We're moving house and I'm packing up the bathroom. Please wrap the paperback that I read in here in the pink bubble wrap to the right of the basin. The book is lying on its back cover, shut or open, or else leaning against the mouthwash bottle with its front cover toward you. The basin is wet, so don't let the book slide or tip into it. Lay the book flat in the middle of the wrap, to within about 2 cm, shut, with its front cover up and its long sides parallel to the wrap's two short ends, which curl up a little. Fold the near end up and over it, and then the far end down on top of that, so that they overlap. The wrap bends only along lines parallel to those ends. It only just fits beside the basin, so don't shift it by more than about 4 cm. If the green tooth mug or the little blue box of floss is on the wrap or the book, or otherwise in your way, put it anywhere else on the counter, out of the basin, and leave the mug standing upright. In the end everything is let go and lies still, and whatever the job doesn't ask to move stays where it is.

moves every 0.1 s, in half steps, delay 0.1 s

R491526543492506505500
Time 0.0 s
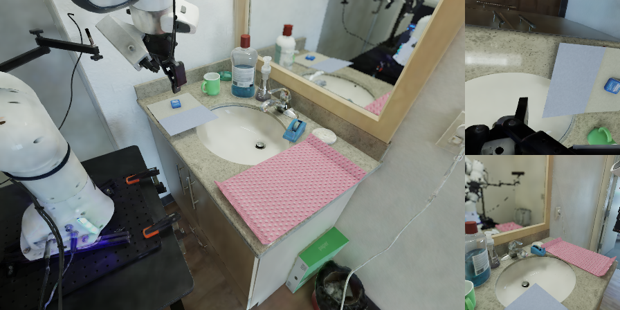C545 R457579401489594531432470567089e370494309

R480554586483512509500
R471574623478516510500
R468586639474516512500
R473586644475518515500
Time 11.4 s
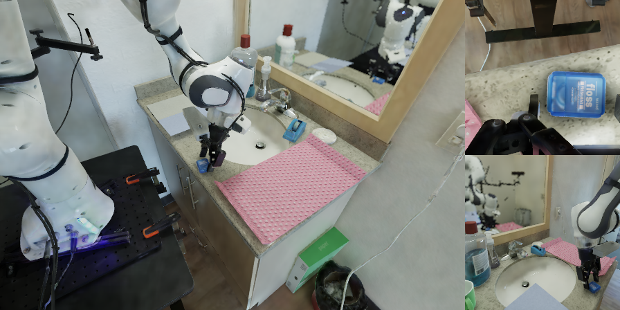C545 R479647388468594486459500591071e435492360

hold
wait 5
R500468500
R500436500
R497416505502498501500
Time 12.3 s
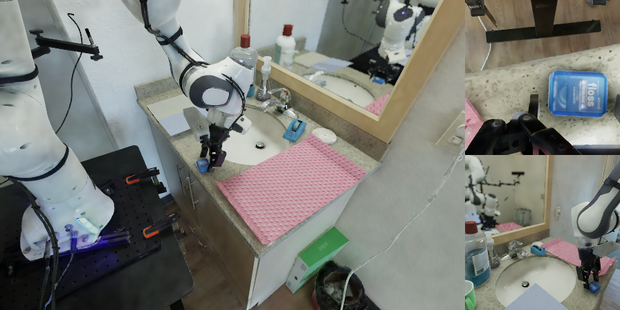C545 R480646389469594486459500591071e433491359

R493402508504498505500
R490410545524484514494
R488426583541472524494
R485448624560462536490
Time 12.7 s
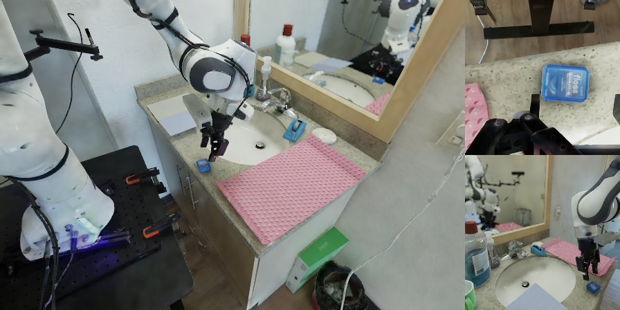C545 R480634393467594492453491588065e429489357

R486464650571456542494
R490478662575452547490
R497488666578452549494
R502494654573456546492
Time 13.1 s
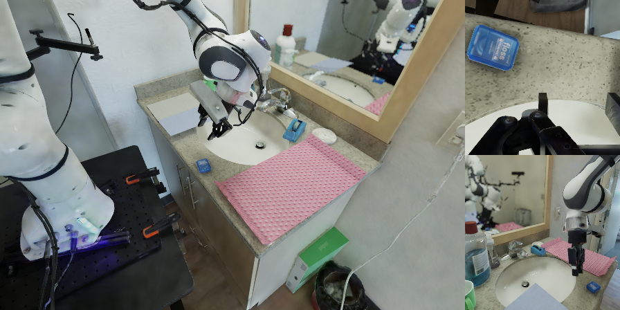C545 R478628415449585513439454565053e434492359

R504498642568460543500
R505498624558466539494
R505494610551472535500
R506498592541478529500
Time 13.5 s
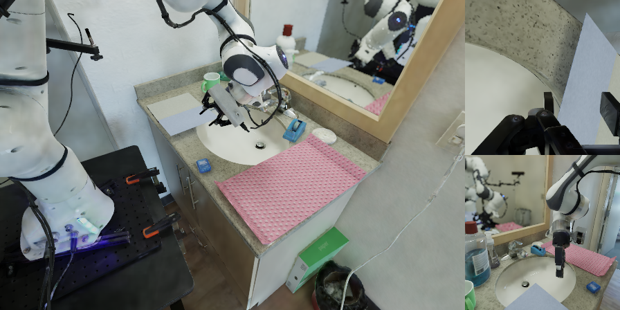C545 R477628432432569522439429535046e447502365

R505502575535484523500
R503520553527490518500
R501534538519496516500
R501548526513500513500
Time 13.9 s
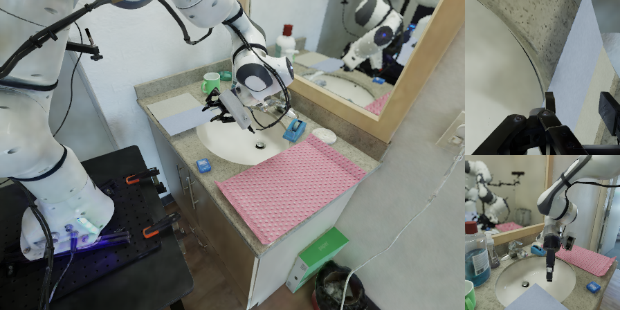C545 R478632439426563524441422522046e455511369

R499558521510502511500
R500556519508504510500
R502552520508506507500
R504532521508506507500
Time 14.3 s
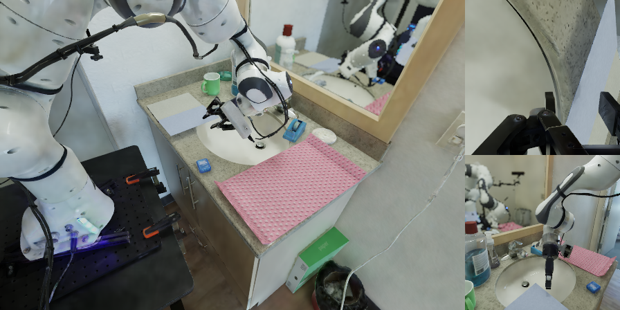C545 R477642439424560523443420520046e459517371

R504514521509506505500
R504500521507506504500
R505492519507506504500
R503490518507506504500
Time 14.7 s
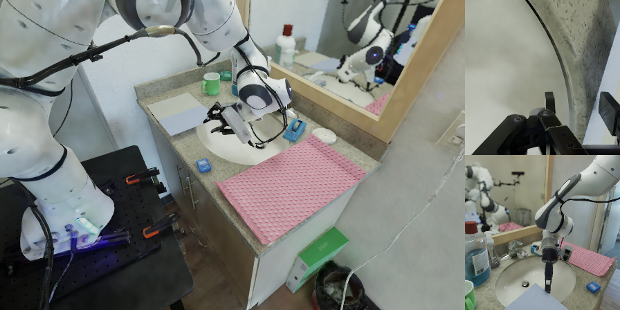C545 R478645440423560524444420520046e461520372

R501490517507506504500
R499492513505504503500
R499496509
R500500504
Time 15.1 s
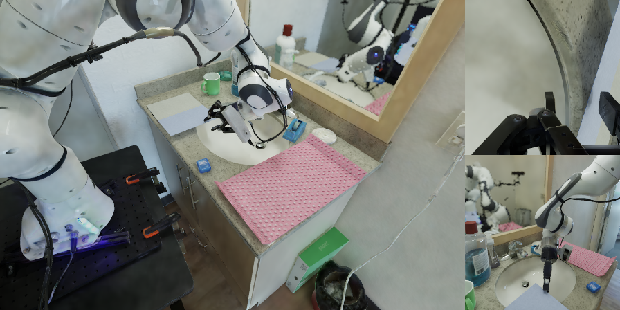C545 R478643442423558527445419519046e461520371

hold
hold
hold
hold
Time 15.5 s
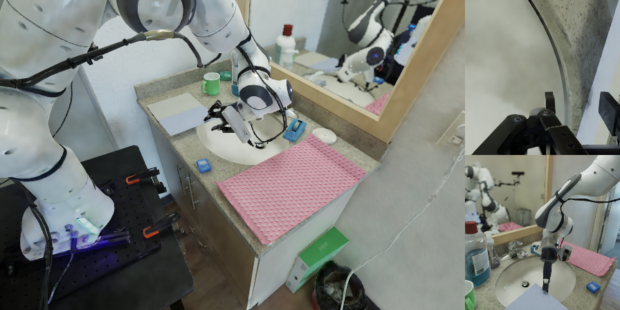C545 R478644442423558527445418519046e462520371

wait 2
R484498504
R468498511
R454498515
R444500516
R439498513
R438492510495500497500
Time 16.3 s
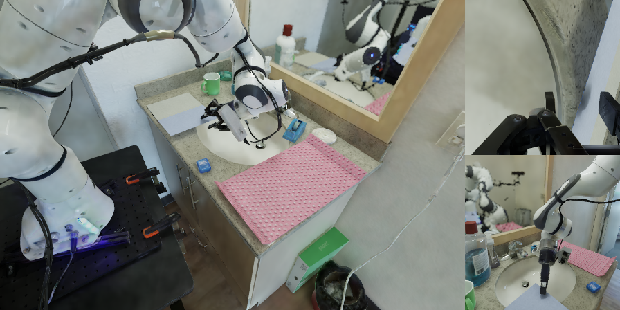C545 R472644446422556528446417518046e460519372

R455456508474510494500
R472420509453520489500
R477394515437526484494
R475384518428528480494
